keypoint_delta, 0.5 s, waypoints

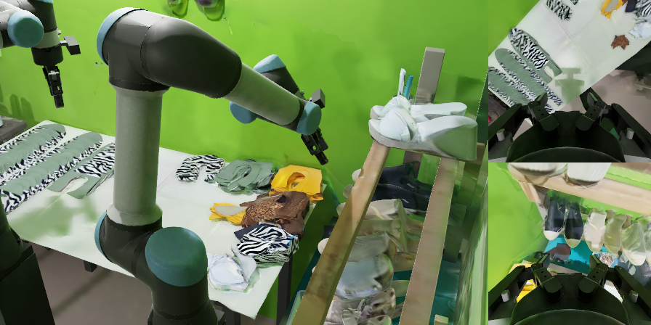R 218 687 1184, 55 82 -16, -15 -9 -98, 85. L -516 566 1281, 0 100 0, 44 0 -90, 85. Camera 937, 0 52 86, 100 0 0

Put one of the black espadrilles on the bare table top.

R581583575563448461513467474 L500500500
